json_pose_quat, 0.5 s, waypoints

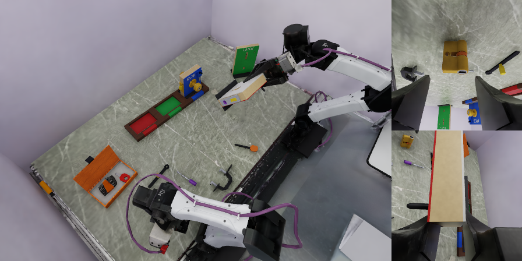R 198 -106 328, 23 95 -21, 78 -5 63, 30. L 160 298 93, 7 -14 -99, 90 43 0, 68. Camera -47 446 939, 36 -41 -84, -75 -67 0
{"right": {"position": [0.198, -0.106, 0.328], "rotation": [0.194, -0.412, -0.661, -0.596], "gripper": 0.030}, "left": {"position": [0.160, 0.298, 0.093], "rotation": [0.069, 0.533, 0.842, -0.041], "gripper": 0.068}}

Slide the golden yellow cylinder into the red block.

{"right": {"gripper": 0.000}, "left": {"position": [0.163, 0.296, 0.092], "rotation": [0.078, 0.531, 0.843, -0.047], "gripper": 0.069}}
